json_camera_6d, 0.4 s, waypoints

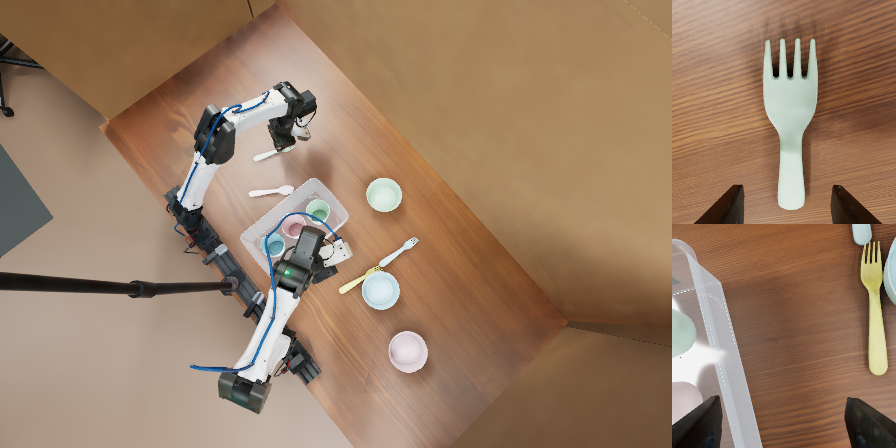R -25 94 985, 35 -6 93, 43 90 -10, 60. L -203 -277 1206, -31 31 90, 33 92 -20, 40. Camera 1168, 0 -22 -98
{"right": {"position": [-0.025, 0.094, 0.985], "rotation": [0.834, -0.435, -0.341, 0.428, 0.898, -0.099], "gripper": 0.060}, "left": {"position": [-0.203, -0.277, 1.206], "rotation": [0.892, -0.230, 0.390, 0.328, 0.922, -0.205], "gripper": 0.040}}

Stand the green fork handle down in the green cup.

{"right": {"position": [-0.025, 0.094, 0.984], "rotation": [0.834, -0.435, -0.341, 0.428, 0.898, -0.098], "gripper": 0.060}, "left": {"position": [-0.208, -0.265, 1.239], "rotation": [0.881, -0.223, 0.417, 0.337, 0.915, -0.222], "gripper": 0.041}}
